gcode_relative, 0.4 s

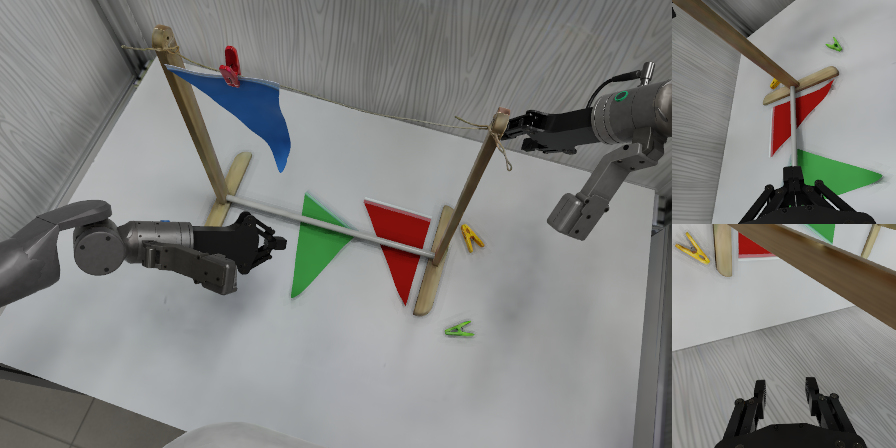R 582 -95 299, 24 50 -83, -17 86 47, 38. L 375 190 175, 44 -78 -45, -79 -10 -60, 0. Camera 134 23 897, 38 13 -92, 31 -95 0

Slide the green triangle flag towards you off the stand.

T1 G91 G1 X0.7 Y-7.1 Z-21.1 A-2.9 B-2.6 C3.8 S38.0
T2 G91 G1 X3.0 Y-3.1 Z-12.6 A0.4 B2.4 C0.1 S0.0
